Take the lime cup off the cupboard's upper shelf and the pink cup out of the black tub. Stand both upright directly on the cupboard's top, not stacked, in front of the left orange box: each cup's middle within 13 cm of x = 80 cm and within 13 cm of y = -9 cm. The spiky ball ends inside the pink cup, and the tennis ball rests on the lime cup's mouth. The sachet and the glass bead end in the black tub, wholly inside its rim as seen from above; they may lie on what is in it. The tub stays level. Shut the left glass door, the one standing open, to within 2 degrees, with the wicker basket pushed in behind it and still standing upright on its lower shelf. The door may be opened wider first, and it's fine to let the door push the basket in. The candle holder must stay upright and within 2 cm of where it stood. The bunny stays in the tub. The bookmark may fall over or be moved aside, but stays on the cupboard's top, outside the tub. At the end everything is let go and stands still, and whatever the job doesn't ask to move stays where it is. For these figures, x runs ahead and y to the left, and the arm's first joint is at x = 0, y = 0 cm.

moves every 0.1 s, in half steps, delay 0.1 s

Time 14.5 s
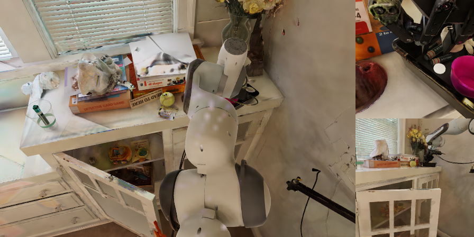C551 R551677436506590543401500514030e520613293

hold
hold
hold
hold
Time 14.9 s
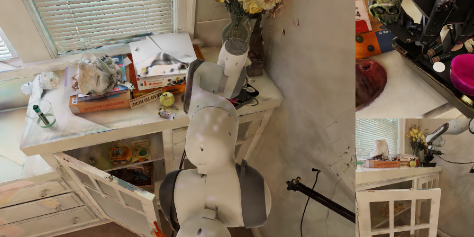C551 R551677436506590542401500514030e520612292

R499480495
R498460487
R510440467495508501540
R524426444490516501540
R535438432486524504540
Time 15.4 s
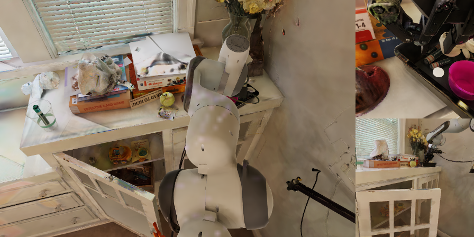C551 R551672435505590543401498514037e520610291

R539454430485526503531
R535472437484526500522
R531486447485522498513
R525492457488520497500
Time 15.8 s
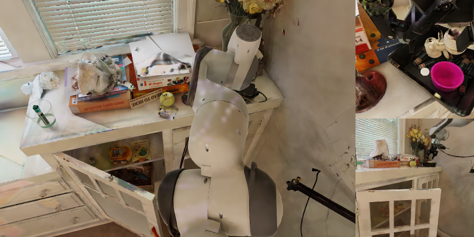C551 R555664427505592539403496523071e520603287

R521496468490516497500
R519496472491514495500
R518494473491514495500
R519490472490514494500
